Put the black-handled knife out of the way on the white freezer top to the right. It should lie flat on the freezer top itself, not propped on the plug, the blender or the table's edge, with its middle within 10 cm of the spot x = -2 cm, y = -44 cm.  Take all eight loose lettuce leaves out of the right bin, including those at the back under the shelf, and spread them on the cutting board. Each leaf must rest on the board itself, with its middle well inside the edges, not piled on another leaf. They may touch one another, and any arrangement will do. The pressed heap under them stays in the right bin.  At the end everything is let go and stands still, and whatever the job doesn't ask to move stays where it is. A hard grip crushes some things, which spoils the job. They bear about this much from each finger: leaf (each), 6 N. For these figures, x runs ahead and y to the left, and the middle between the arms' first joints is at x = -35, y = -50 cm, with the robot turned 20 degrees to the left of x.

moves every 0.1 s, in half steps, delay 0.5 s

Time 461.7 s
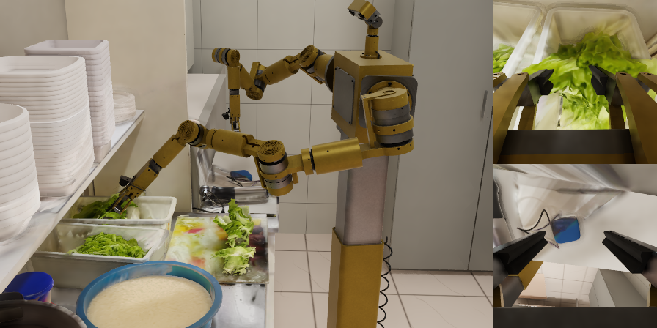C520 R489689827502600499490501600091e511637872 L392684641431573498497500600050e518623611

L581448493
L581448494
L581446494
L580444497
L543468500
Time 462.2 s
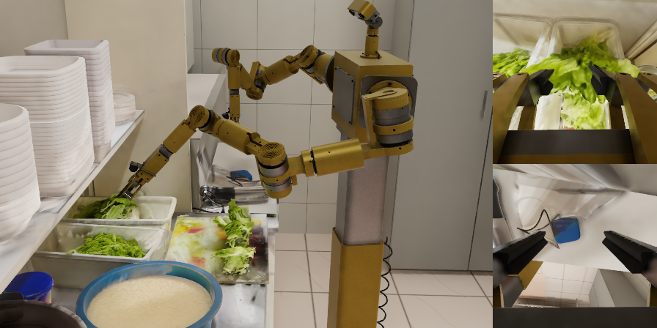C520 R489689827502600499490501600091e511637872 L405671641431573498497500600050e518622602

L509490502
hold
hold
hold
L509500494500506500500
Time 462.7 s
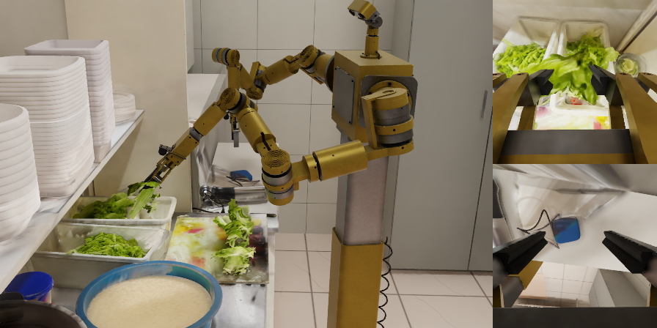C520 R489689827502600499490501600091e511637872 L423659640431573498497500600050e520623592

L519500485500510498500
L521500478500510498500
L518500481500510498500
L518502479500510498500
L519500479500510498500
L521502478500510498500
L521502478500510498500
